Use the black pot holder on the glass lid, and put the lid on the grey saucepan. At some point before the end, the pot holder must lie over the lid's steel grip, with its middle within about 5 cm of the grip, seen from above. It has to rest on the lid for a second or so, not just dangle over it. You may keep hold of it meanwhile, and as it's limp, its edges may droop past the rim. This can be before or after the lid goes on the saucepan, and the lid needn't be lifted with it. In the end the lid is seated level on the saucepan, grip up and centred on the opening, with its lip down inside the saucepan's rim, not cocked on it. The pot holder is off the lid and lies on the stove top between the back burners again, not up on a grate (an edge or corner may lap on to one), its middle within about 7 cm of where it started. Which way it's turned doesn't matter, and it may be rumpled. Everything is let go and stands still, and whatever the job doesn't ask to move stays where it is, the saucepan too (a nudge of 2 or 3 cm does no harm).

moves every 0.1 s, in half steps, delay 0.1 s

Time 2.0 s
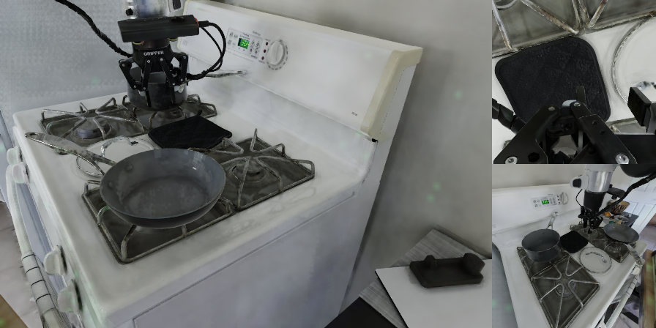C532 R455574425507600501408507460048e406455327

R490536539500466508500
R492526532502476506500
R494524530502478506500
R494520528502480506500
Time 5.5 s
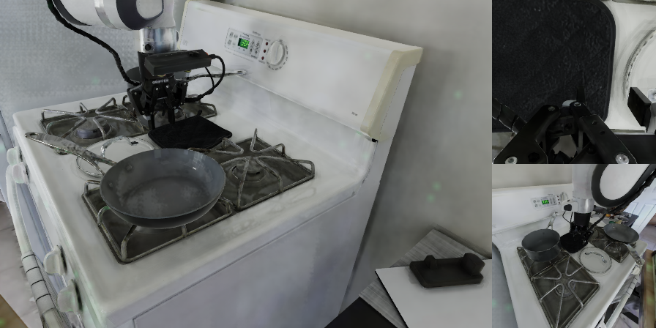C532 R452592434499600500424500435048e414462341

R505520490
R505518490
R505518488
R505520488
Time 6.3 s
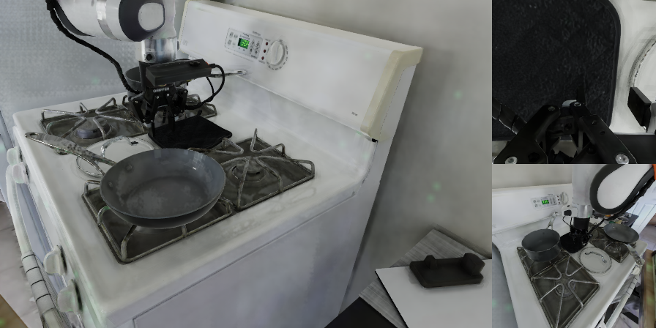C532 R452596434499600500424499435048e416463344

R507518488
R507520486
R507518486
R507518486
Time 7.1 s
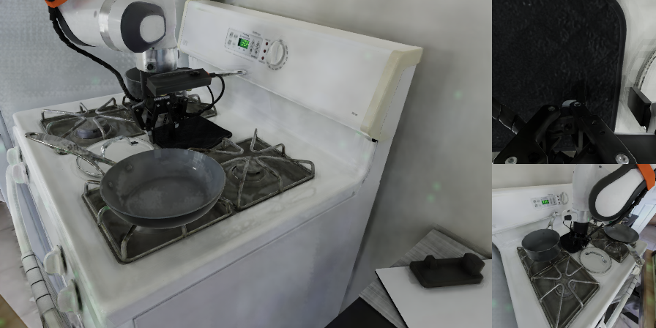C532 R451601434498600500424499435048e417465346

R509518485
R500500500500500500500
hold
hold
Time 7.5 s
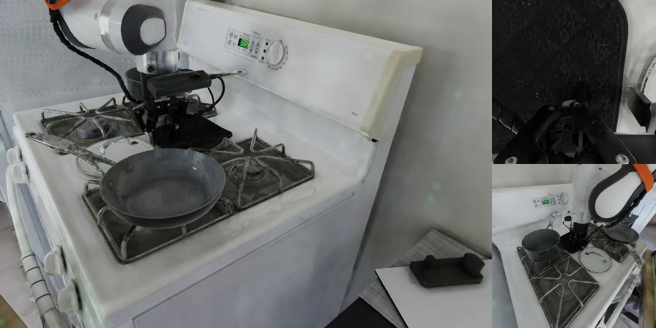C532 R452602434498600501424499435048e418465346

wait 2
R500500498500500500460
R500502498500500500460
R500504496500500500460
R500506494498500500466
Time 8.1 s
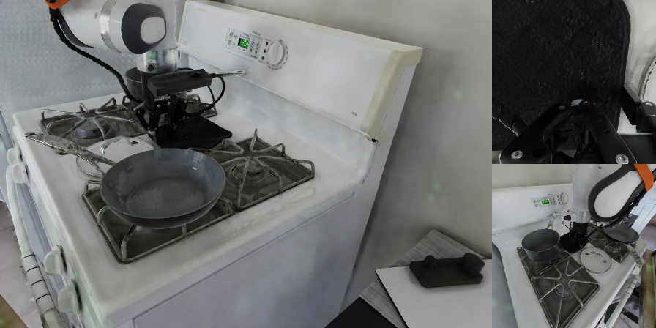C532 R452601435499600502424500435029e418465346

R500506492498500500476
R501508490498500500487
R502508492498500500491
R502506492498500500491
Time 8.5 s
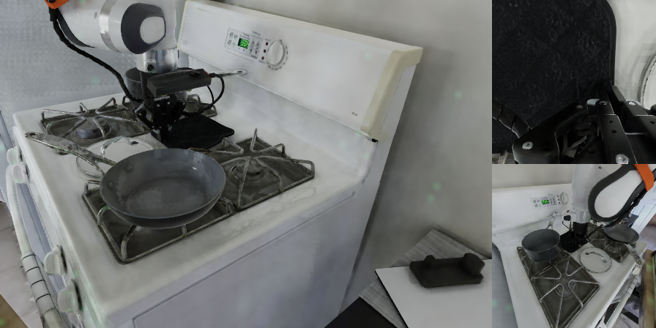C532 R451601435498600502424500435009e418465346

R502506492498500500491
R502504492
R502504492
R502504494
R500504494
R500504494
R500502494
R500502494
R500502494
R500500500
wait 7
R500474500511506509491
R500448500521514517491
R502420494533512526491
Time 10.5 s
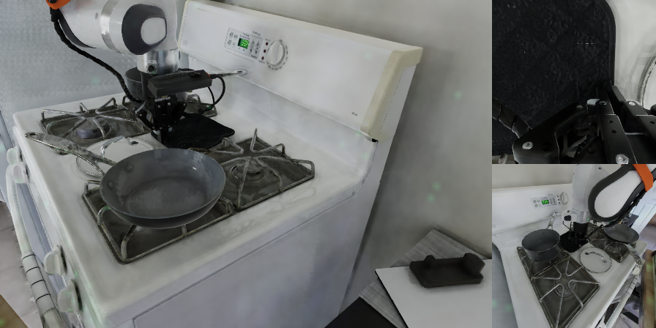C532 R452602435496600502423499436009e418465346

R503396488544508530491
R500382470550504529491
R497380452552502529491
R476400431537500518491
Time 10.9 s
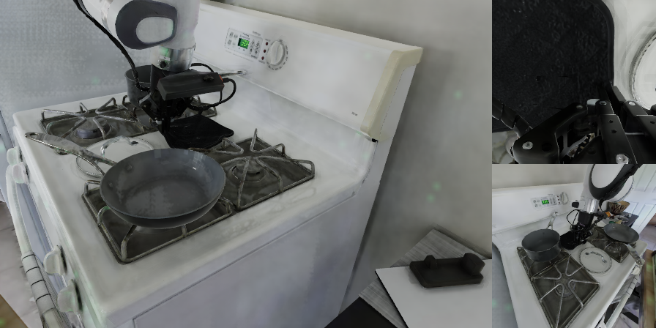C532 R453591433477594524421496439009e417460337

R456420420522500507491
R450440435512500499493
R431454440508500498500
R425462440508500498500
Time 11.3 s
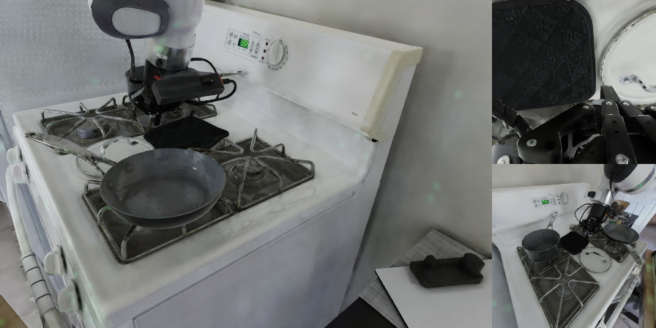C532 R448584423472591530421496439000e410456328

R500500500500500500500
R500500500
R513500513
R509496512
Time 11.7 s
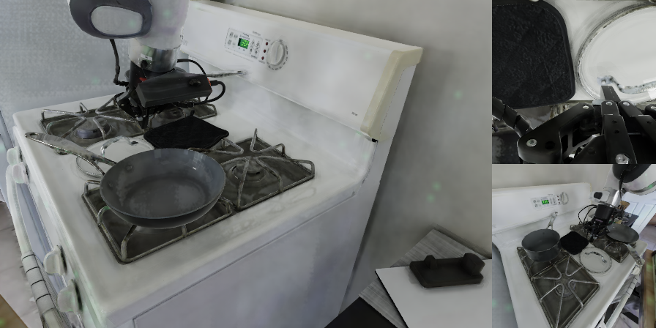C532 R445585420472591529422496438000e407455325

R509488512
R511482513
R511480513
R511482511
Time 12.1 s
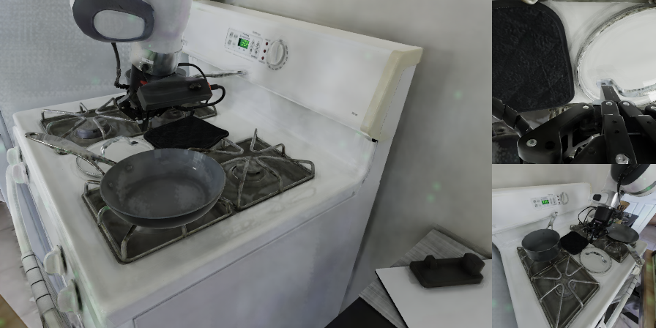C532 R445586420471591529422495438000e408455326

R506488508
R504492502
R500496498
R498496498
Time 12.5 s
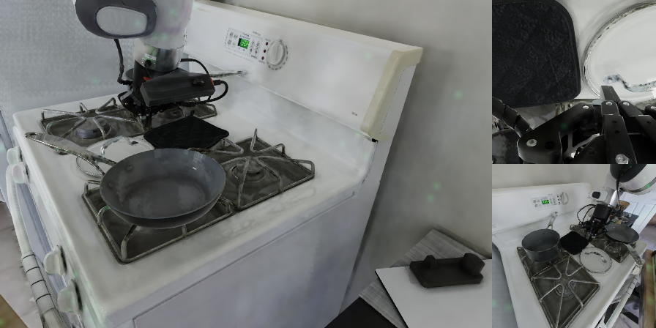C532 R446584422472591530421496438000e408455326

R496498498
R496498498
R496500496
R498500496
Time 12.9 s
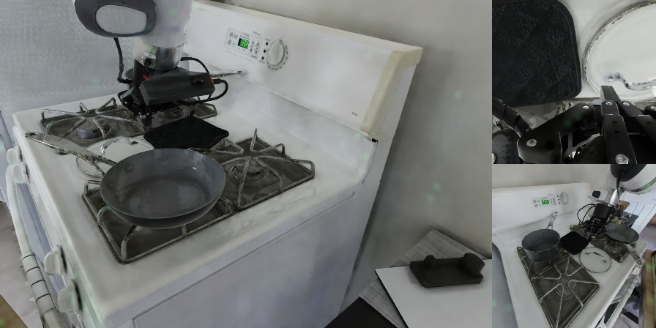C532 R446584422472591530421496438000e407455326

R498502496
R498502496
hold
hold
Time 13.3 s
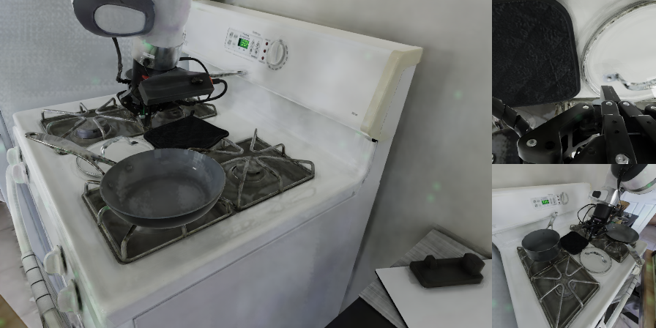C532 R446584422472591530421496439000e407455325

hold
hold
hold
R522502505489494491540
R543502510481488479540
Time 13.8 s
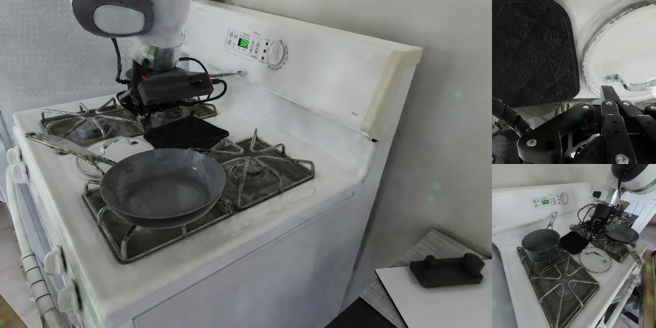C532 R446584421473592530421497438001e407455325

R559508517472484469540
R566516529470484466535
R558534533470484468525
R548548533475486473515
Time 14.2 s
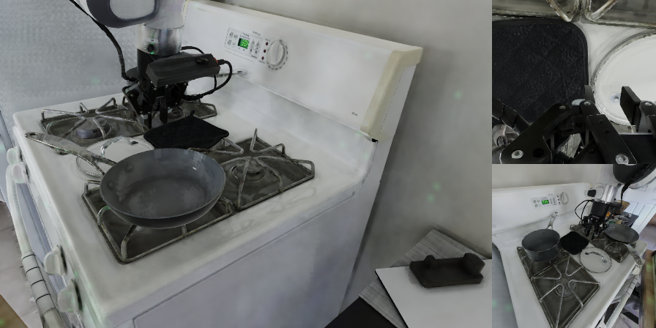C532 R453583421487598515426501433038e408455327

R538554530477488479505
R529546524485492489500
R523540521490496495500
R521536519
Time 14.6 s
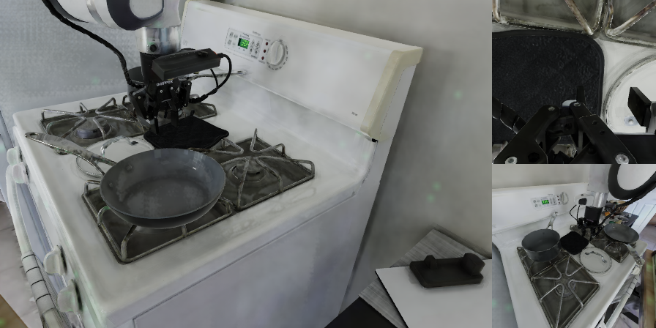C532 R457588423499600504431502428048e412457332

R519534515
R517534515496500500500
R515536513
R515536515496498498500
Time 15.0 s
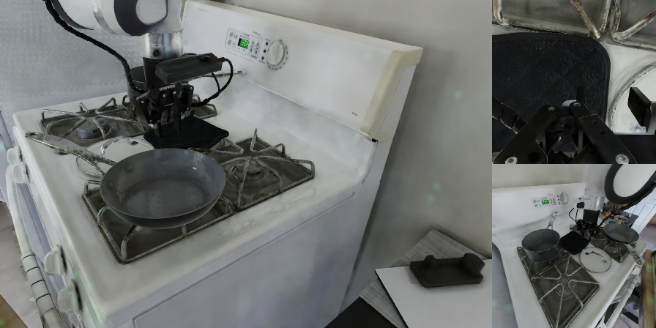C532 R458591423500600503431502428048e414459334

R513532513
R513526513
R511522511
R513518511
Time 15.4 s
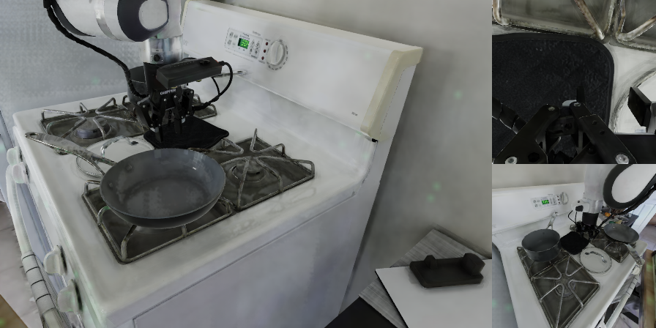C532 R458593424501600502431502427048e416460336

R511516509
R511516509
R511516509
R510514507
R506512506
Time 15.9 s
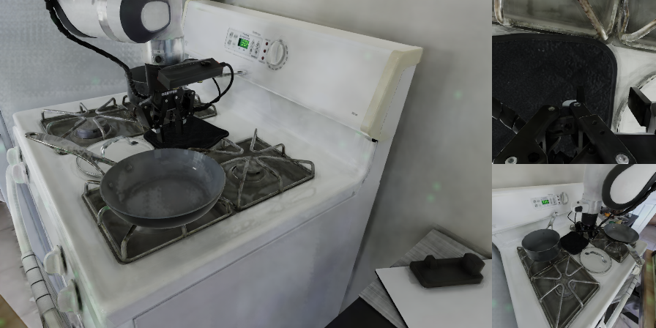C532 R459595425501600501431502427048e417460337

R504506504
hold
hold
R498496498
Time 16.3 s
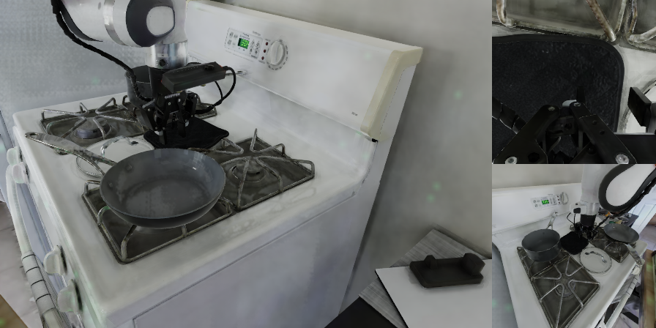C532 R460596426500600501431501427048e418461338

R498496496
R498496496
R498496496
R498496496
R498496496
R498496496
R498496496
R498496496
R498496496
R498496496
R498498494
R498500494
R498500496
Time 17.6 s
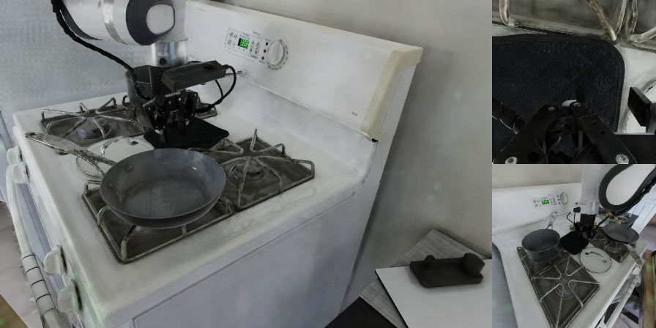C532 R460595426501600501431501427048e418461338

R498502496
hold
hold
hold
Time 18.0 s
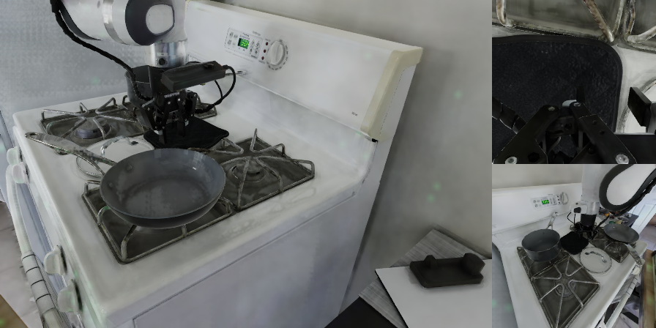C532 R460596425501600501431501427048e418461338

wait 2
R498506498
R496512496
R496518494498500502500
R496522494
R498524498
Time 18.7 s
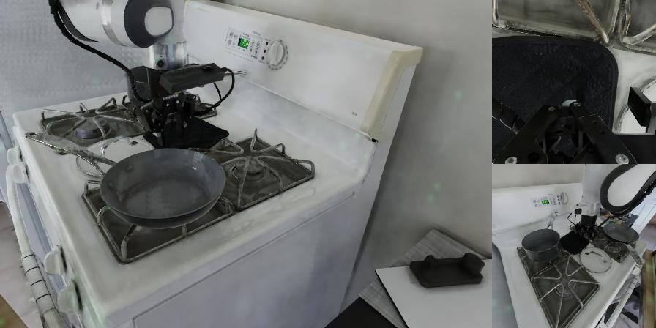C532 R459597424500600500432500427048e418461338

R500526502
R502526506
R505528510
R505532512
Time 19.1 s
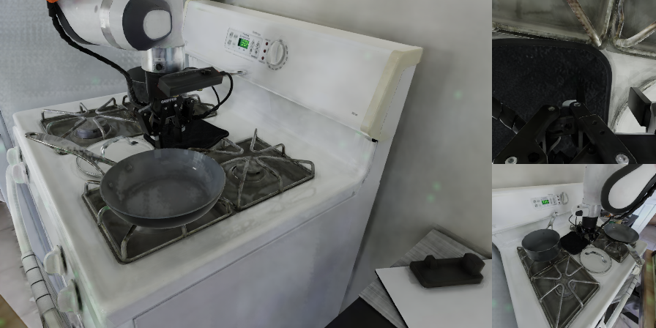C532 R458598422499600498432498427048e418461338

R507532514
R507528514
R507522514
R509518514
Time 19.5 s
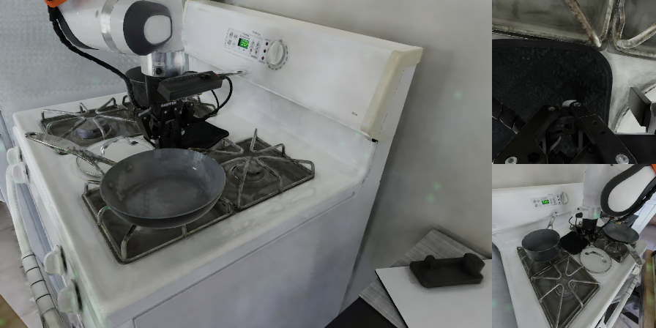C532 R458600422499600498432498427048e419462339

R509516514
R507514512
R506510508
R506506506
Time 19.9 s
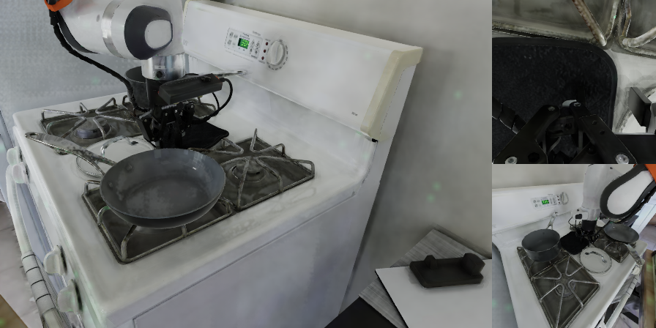C532 R458602423500600500432499427048e420462340

R506500504
R504502502
hold
hold
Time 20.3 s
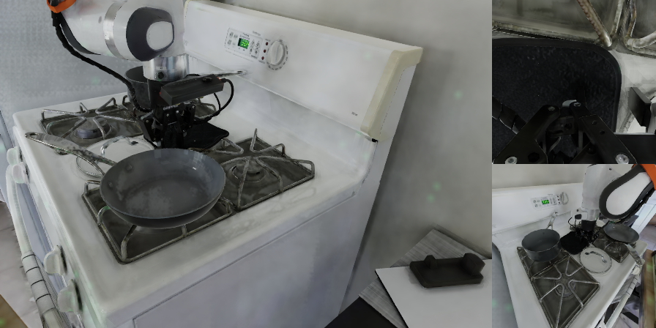C532 R459602424500600500431500427048e420463340

hold
hold
R500500500500500500460
R500502500500500500460
R498502498498500500460
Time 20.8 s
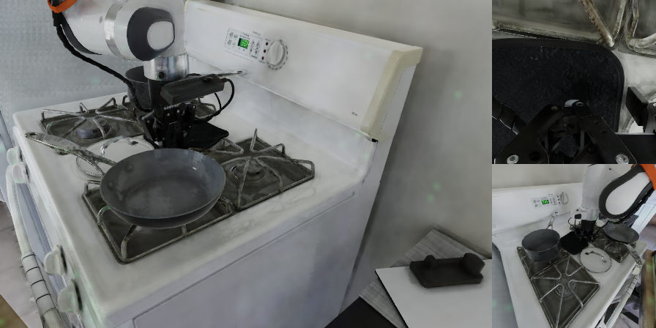C532 R459602424500600501431500427039e420463340

R496506494498500502466
R494506492498500502477
R494506492498500502487
R494506492498500502491
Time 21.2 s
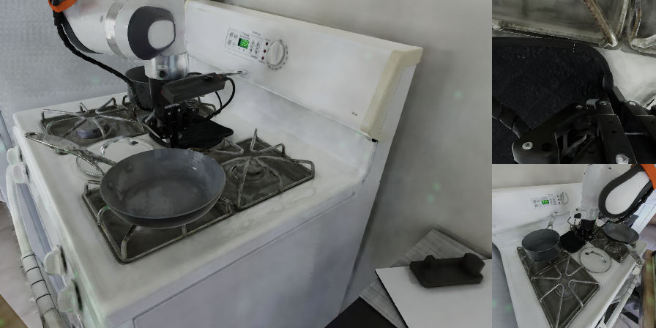C532 R459601425500600501431501427009e420463340

R494506492498500502491
R494504492498500502491
R494504494
R494504494
R494504494
R494504494
R494504494
R494504494
R494504494
R494502494
R500500500500500500491
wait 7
R500486500504516506491
R500470500509532510491
R500454500517532519491
R500436498525524523491
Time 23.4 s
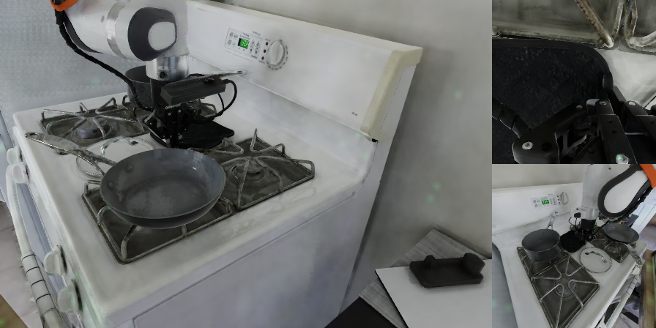C532 R459601425497600502426499433009e421463340

R500422496533512526491
R501410490539504524491
R497424486529500516491
R493442486518496507491
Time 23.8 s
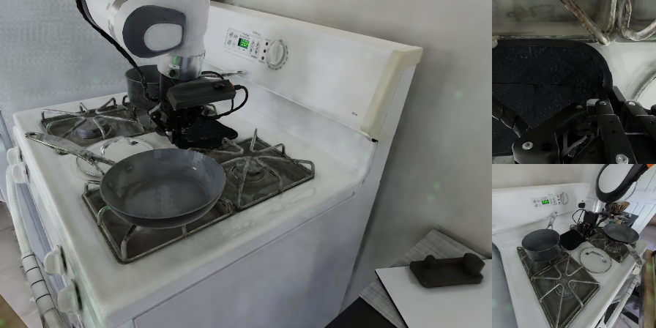C532 R461595425484597517420497440009e420461336

R487460491510496501491
R484470495506496500491
R484472497
R490472497
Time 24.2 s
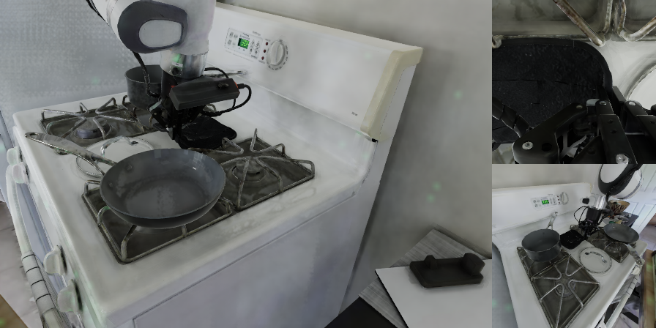C532 R461593424482596521420498440009e418459333

R492472496
R496480496
R498488496
R500496498
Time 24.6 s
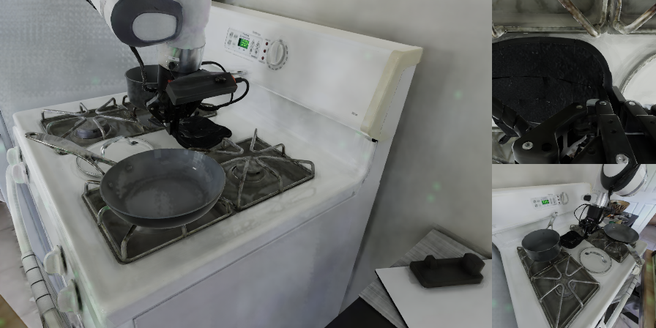C532 R460589424482596523421500439009e416458331

hold
R500506502
R500506502
R502504504
R502504504
R502504504
R502504504
R502504504
R502504504
R502504506
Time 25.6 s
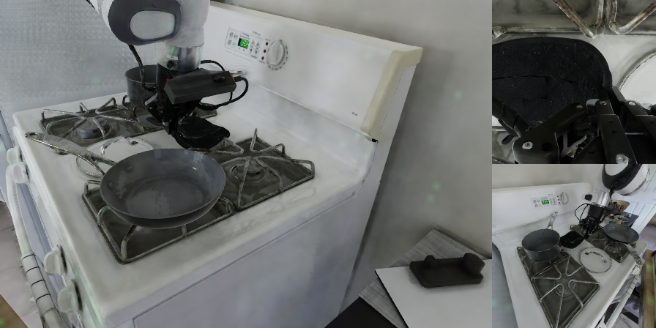C532 R459589423482596523421500439009e415458330

R502502506
R504500506
R504498506
R502498504
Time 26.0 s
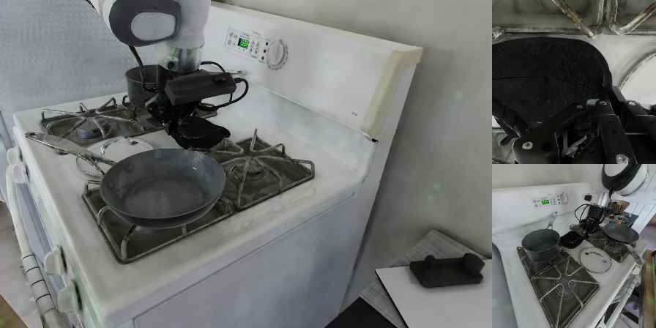C532 R459589423482596523421499439009e416458331

hold
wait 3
R504496496
R506492492502500502491
R507490490504500502491
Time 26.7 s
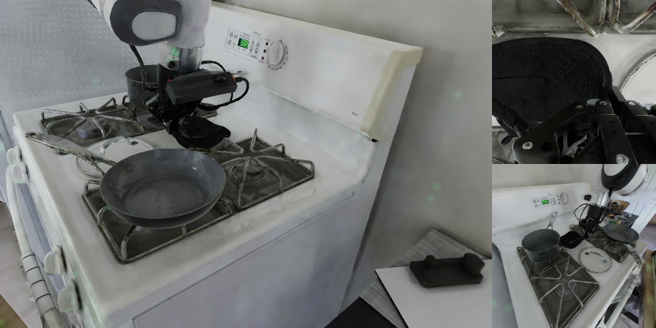C532 R460589424482596523421500439009e416458331

R509486485506500504491
R509482481504500504491
R507480480504500504491
R503478480
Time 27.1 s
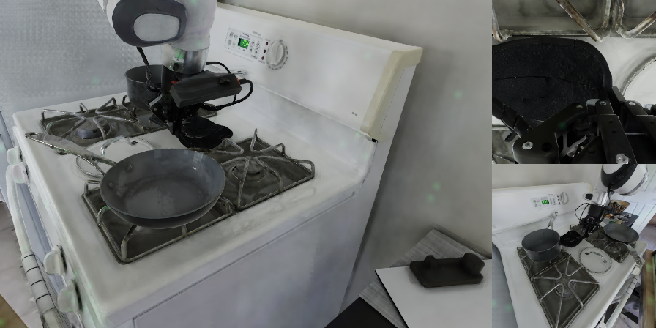C532 R462589423480595526421500439009e416458330

R501476478504500504491
R499474476
R499474474504498504491
R498474470504498504491
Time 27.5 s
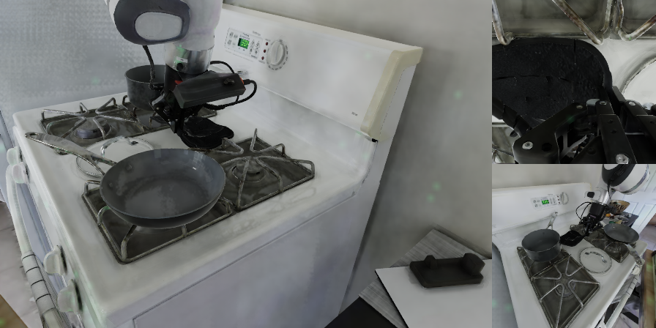C532 R463587422479594528421500439009e416458329

R498474470504500504491
R498474468504500504491
R494478468
R488480467
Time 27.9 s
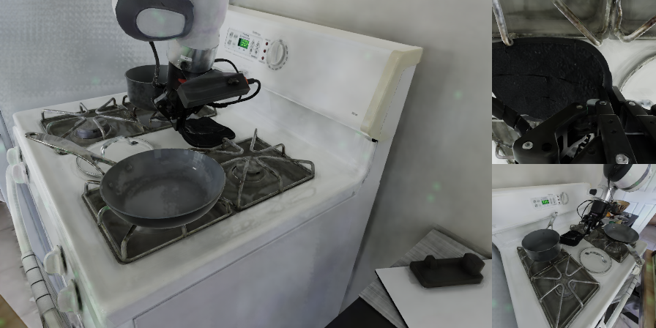C532 R464585421477592530421500439009e415457328

R484482467500500502491
R480482465
R478482463502500502491
R478482463
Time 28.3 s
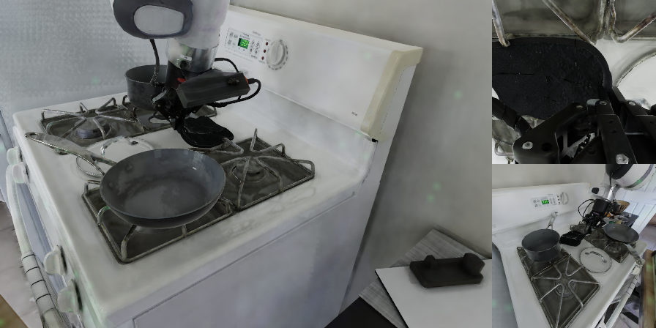C532 R463584419476592531421500439009e414456327

R478482461
R480484465
R480484467
R478486467
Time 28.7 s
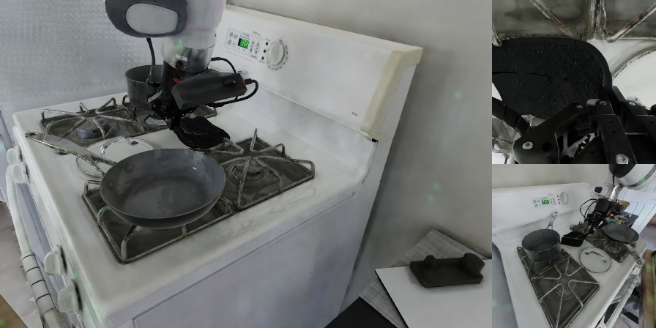C532 R462582417475591532421500439009e411455325

R476486467
R474486467
R472486467
R472486467
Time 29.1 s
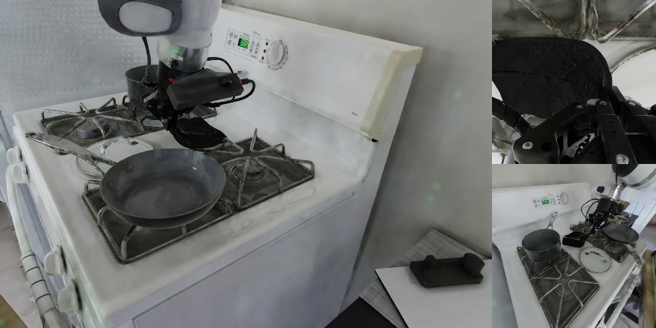C532 R460582415475591532421500439009e409455324

R472486469
R477488475
R481490479
R483490483
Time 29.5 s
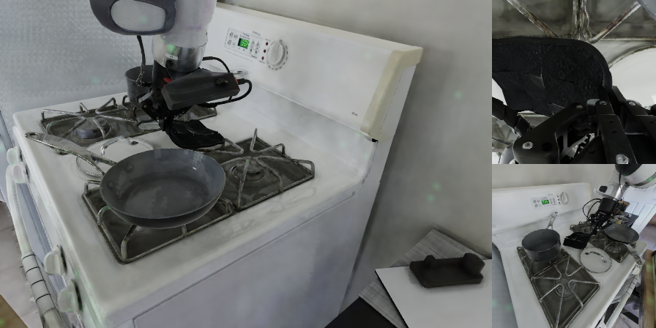C532 R459581413475591532421500439009e407454322

R483492485
R483492485
R485492487
R489492491
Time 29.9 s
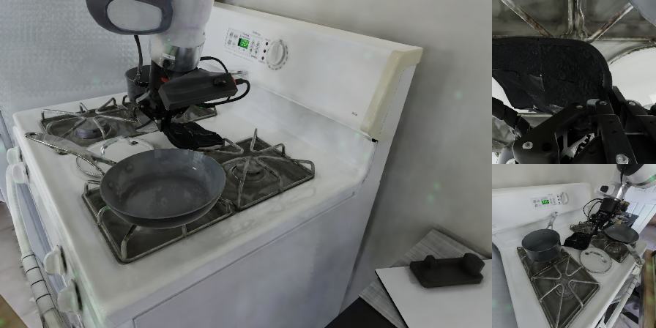C532 R457581412475592532421500439009e406454322

R496494494
hold
hold
R504502502
